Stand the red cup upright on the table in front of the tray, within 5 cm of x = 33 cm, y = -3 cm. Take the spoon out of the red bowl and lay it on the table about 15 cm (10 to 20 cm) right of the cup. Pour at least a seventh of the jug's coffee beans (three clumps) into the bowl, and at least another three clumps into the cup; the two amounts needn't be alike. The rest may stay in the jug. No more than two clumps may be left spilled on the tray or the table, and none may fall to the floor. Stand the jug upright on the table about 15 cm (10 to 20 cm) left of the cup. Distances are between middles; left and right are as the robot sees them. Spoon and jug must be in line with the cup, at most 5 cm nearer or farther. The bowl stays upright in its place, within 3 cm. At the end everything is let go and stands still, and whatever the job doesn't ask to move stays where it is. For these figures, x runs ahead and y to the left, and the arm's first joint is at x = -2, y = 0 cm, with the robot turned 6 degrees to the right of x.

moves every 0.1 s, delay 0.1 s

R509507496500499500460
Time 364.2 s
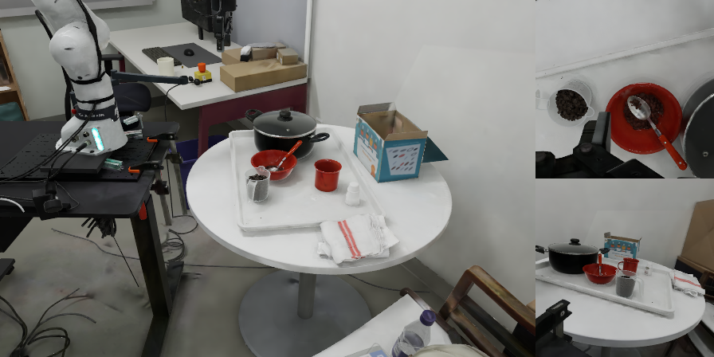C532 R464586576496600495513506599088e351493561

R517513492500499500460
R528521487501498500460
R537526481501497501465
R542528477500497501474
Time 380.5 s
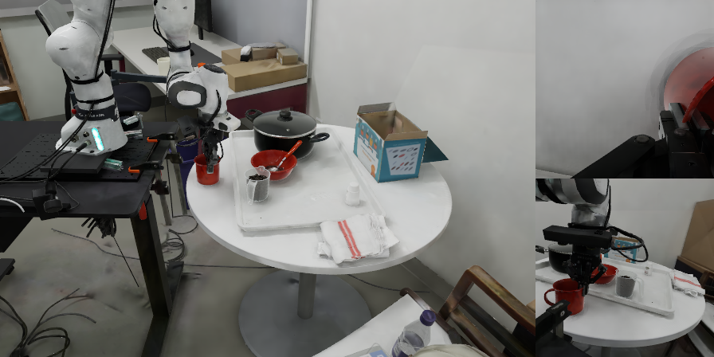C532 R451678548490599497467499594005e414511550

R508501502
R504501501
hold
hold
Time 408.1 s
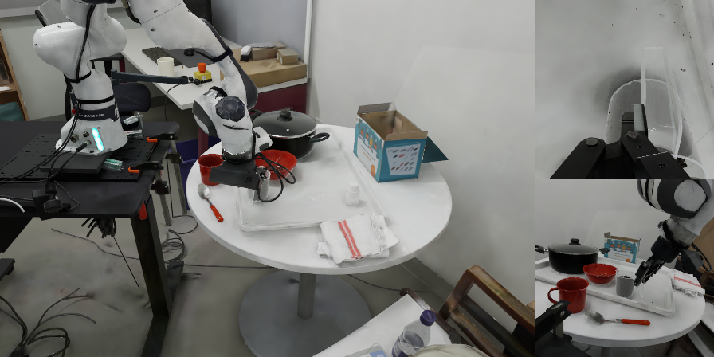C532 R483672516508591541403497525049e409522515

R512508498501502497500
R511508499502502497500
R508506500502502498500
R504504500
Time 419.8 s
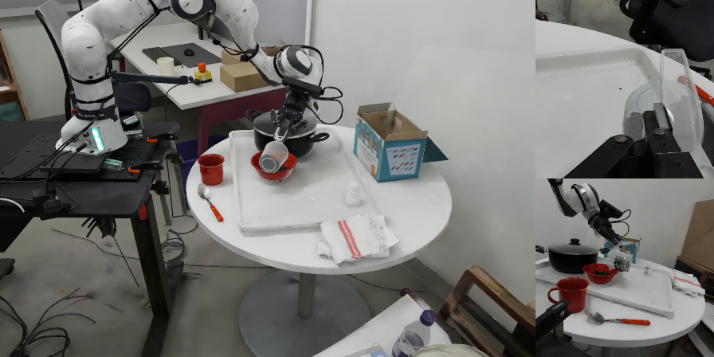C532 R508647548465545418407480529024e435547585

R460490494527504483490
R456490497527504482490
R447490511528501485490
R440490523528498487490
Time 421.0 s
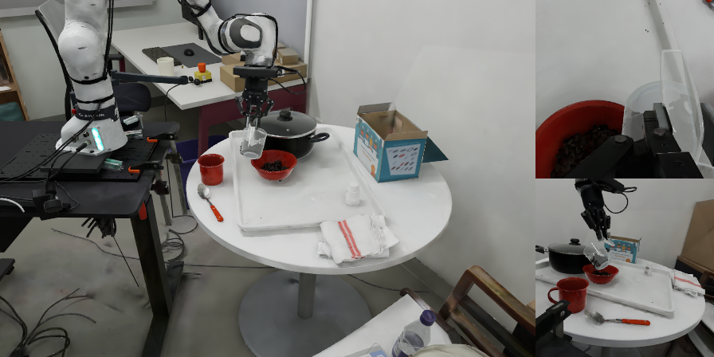C532 R485641556491589456401498516024e404503566

R470491516512495498490
R474492514511496499490
R477494513510496499490
R480495511509496499490
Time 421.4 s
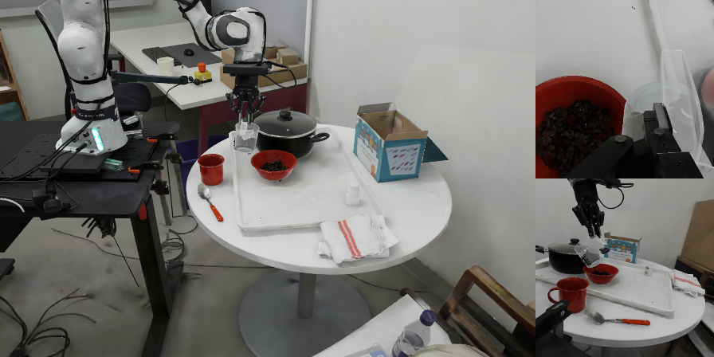C532 R479639560495593463401499513024e397500564

R481495511509497499490
R482495511508497499490
R482494510508497499490
R485495508507497499490
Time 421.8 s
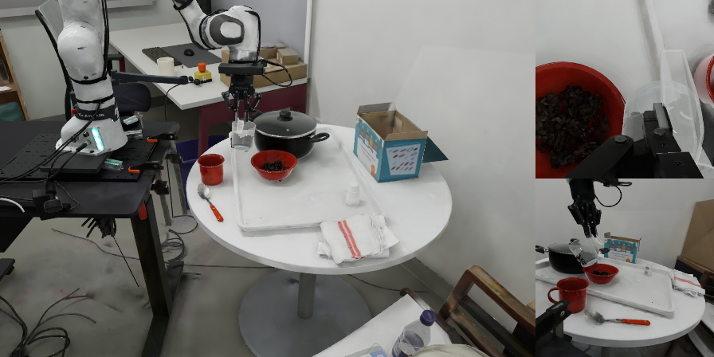C532 R476639562496594467401500511024e393498563

R487495506506498500490
R489496504505498500490
R491496504505499500490
R491497504505499500490
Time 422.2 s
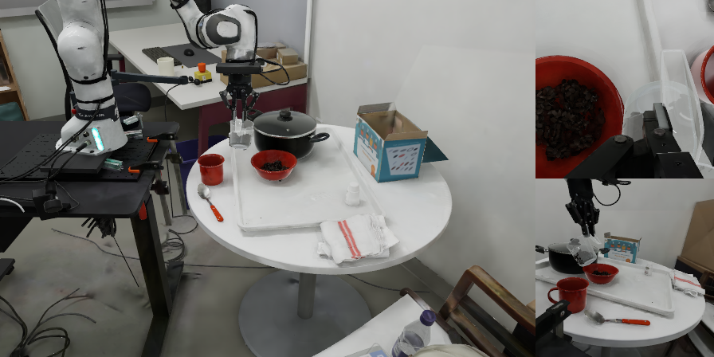C532 R475639563497595468400500510024e392497562

R491497504504499500490
R492496503503499500490
R494497502
R497498501
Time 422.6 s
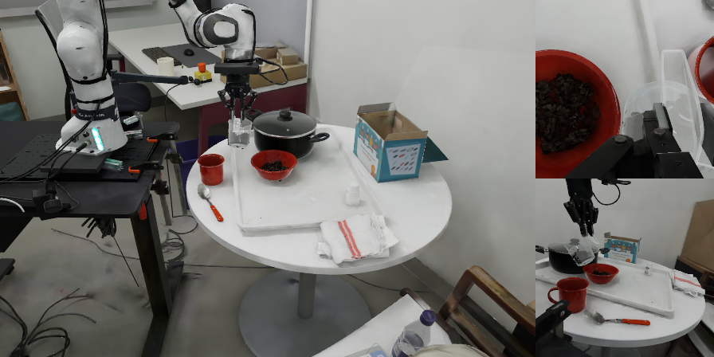C532 R473638564497596471400500509024e390497562

hold
hold
R501501500
R502501500
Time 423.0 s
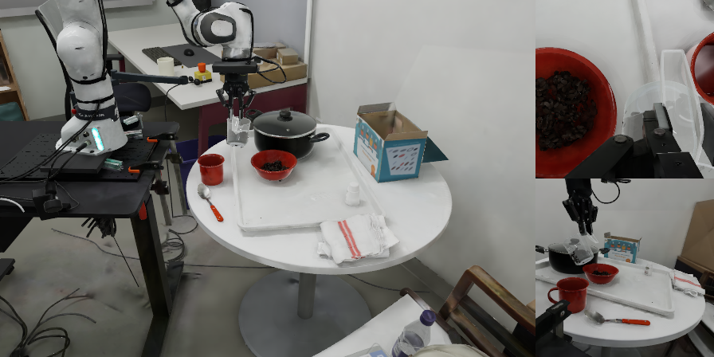C532 R472637564498596472400500509024e388496561

R502501500
R502501500
R502501500
R502501500
R502501500
R502501500
R502501500
R502501500
R502501500
R502501500
R501502500
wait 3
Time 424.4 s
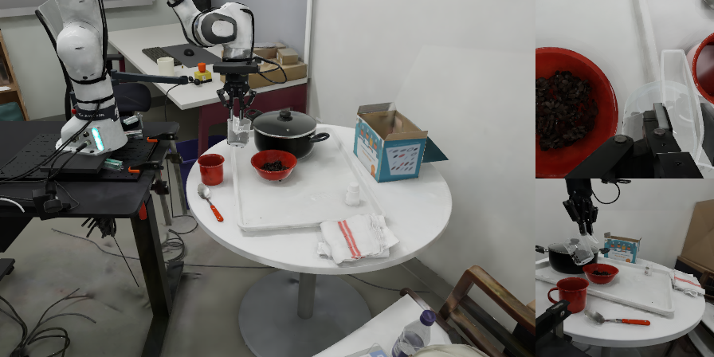C532 R473638564498596472400500509024e389496561

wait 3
R493500492497499500490
R486500483494498500490
R476501471490497501490
R468501461486496500490
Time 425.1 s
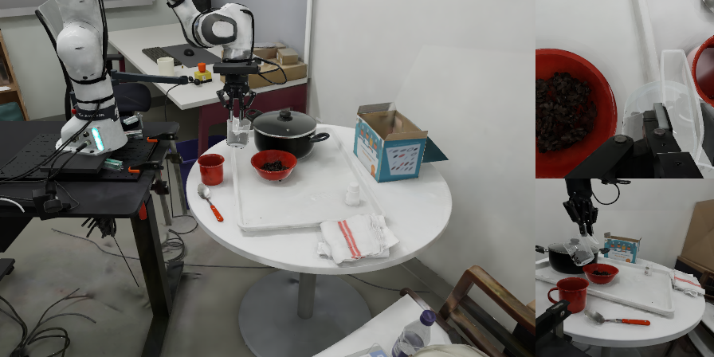C532 R472639563497595470400500508024e389496561

R465499458485496500490
R463495457485496499490
R462493456485496499490
R461491455485496498490
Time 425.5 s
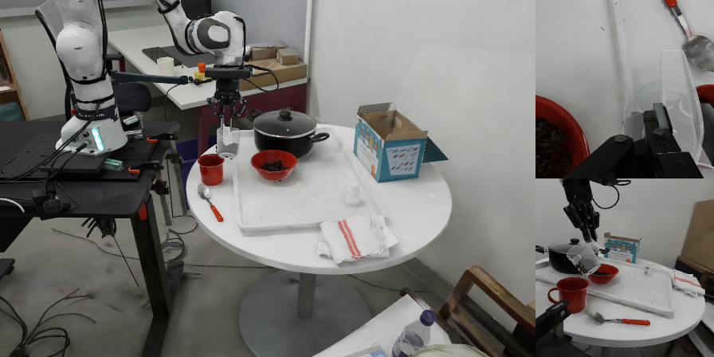C532 R464641552497591458400498503024e388496560

R469491466488497498490
R470493470485497498490
R470494471481497498490
R475496483476497498490
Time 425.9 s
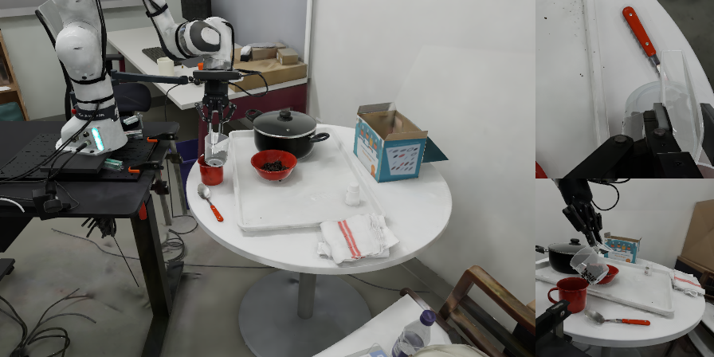C532 R456641542498584446400498500024e385495559

R482499497474498498490
R491501511472498497490
R498504518472497497490
R504505519472497497490
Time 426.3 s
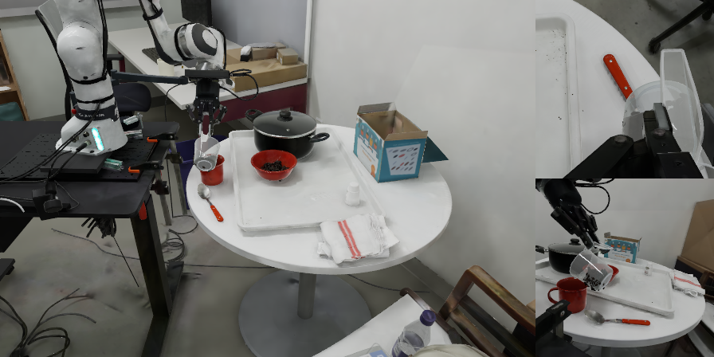C532 R449641541498569428400498500024e389496563

R507506518472498498490
R509505516473498498490
R508505516474499498490
R506504516476500498490
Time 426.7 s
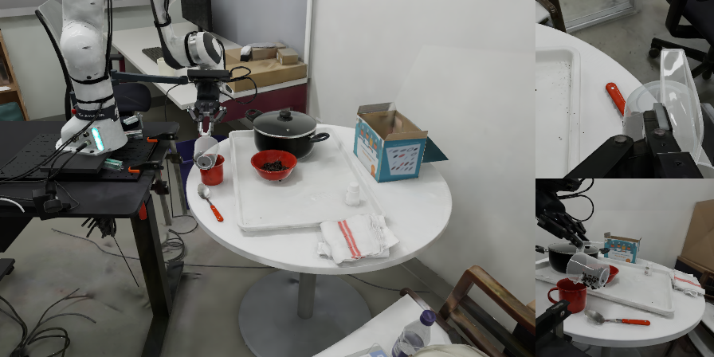C532 R449642547501549413400498498024e401503573

R504503516477501498490
R503502515479501497490
R503501514480500497490
R503501513481500497490
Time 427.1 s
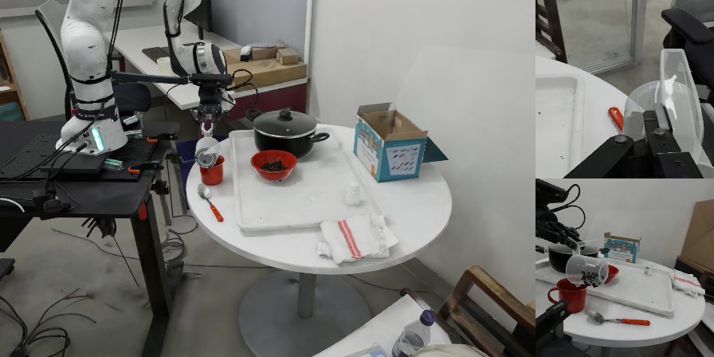C532 R450643551502531405400498498024e411513583

R502499512482500497490
R502498509487501497490
R502498509488501497490
R502496508488501497490
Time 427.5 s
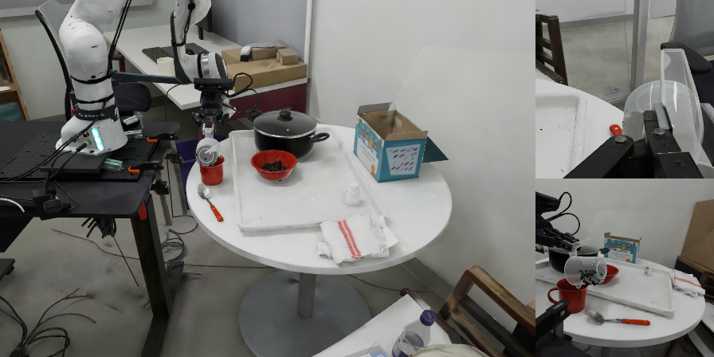C532 R450644555502517402400498498024e416521591

R501495507489500497490
R501495508488500497490
R500496508487500497490
R501495506489500497490
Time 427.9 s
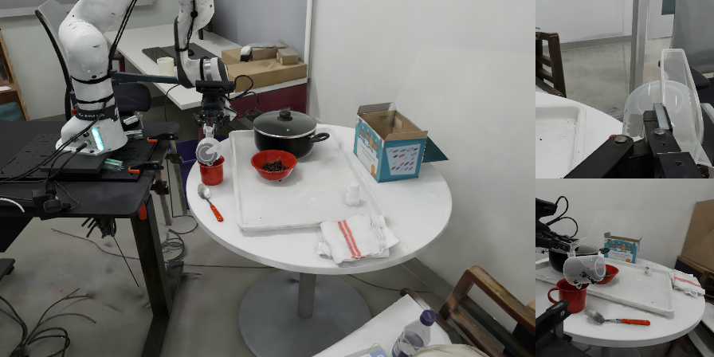C532 R450645557502509400400498498024e419527594

R501496504492500497490
R502495502495500497490
R502493500496500497490
R501492499497500496490
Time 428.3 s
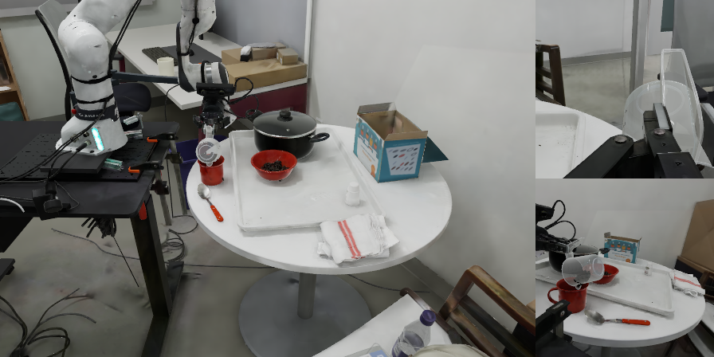C532 R450646559502504400400497498024e420531597

R501492499497500497490
R500493499497500497490
R500495500
R500497500
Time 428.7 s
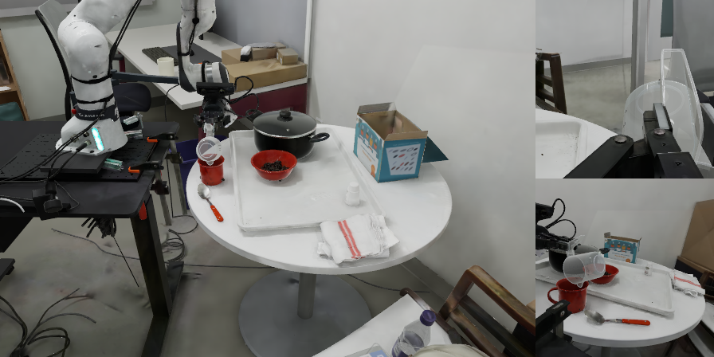C532 R451644558501502400400499499024e420531598

hold
hold
hold
hold
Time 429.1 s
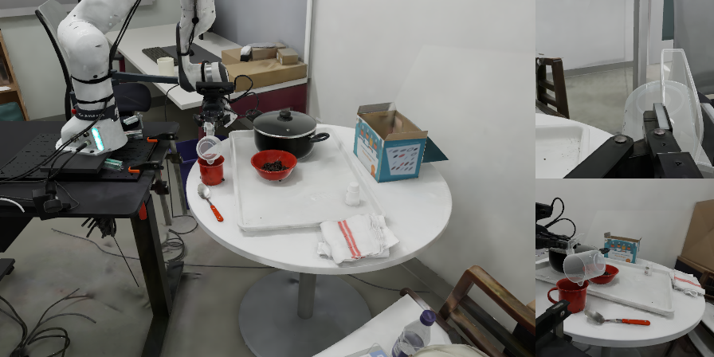C532 R451643558502501400400501498024e419530598

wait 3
R500500498504500500490
R500498496508500500490
R500495492516500501490
R500492488523500501490
R500487484528499501490
R500482483531499502490
R500480484532497502490
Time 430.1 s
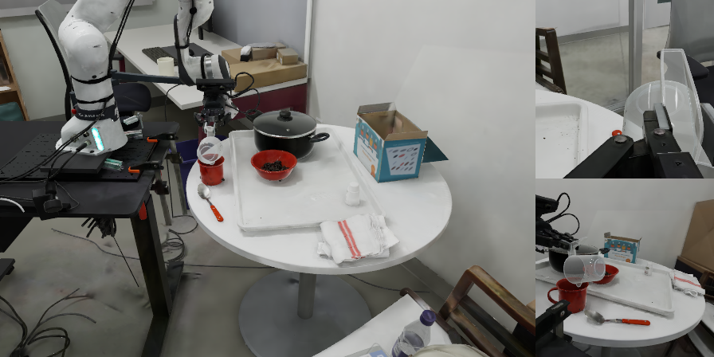C532 R451644556499517402400501501024e416522592

R500480486532495501490
R499482490531493501490
R498484494530492501490
R498486499530491502490
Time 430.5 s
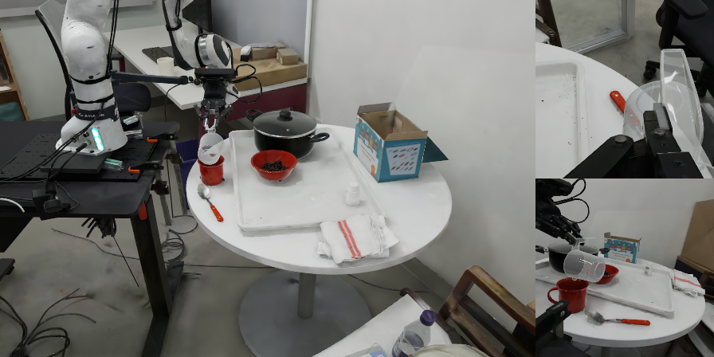C532 R452641553497545411400500503024e405507578

R498487503530491502490
R497489508529491502490
R496490511529492502490
R495493516529491503490
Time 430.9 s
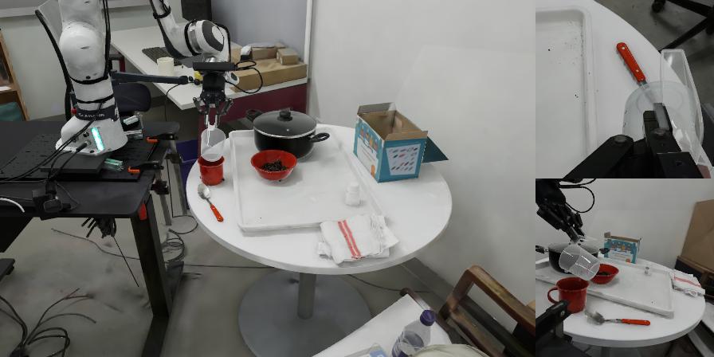C532 R453639555500568427400498498024e391498568

R495494519529491503490
R496495522529490503490
R497496523529490502490
R498496524528490502490
